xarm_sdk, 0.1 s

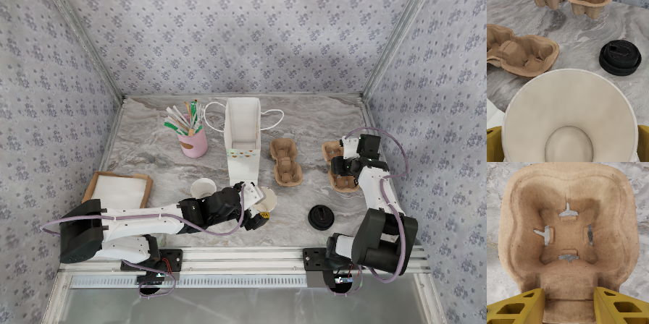R 310 -360 104, 55 2 -83, 6 -100 1, 33. L 148 -52 151, 41 -75 -52, -88 -47 -1, 85. Camera -166 -11 952, 50 1 -87, 0 -100 -1
right.set_servo_cartesian([310.3, -360.0, 103.5, 179.3, -33.4, 3.8])
right.set_gripper_position(305)
left.set_servo_cartesian([148.0, -52.5, 151.1, -179.4, -58.7, -62.4])
left.set_gripper_position(774)

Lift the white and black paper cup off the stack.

right.set_servo_cartesian([310.1, -356.2, 72.0, 180.3, -33.9, 5.4])
right.set_gripper_position(289)
left.set_servo_cartesian([149.8, -89.0, 146.0, -179.6, -63.7, -59.6])
left.set_gripper_position(750)
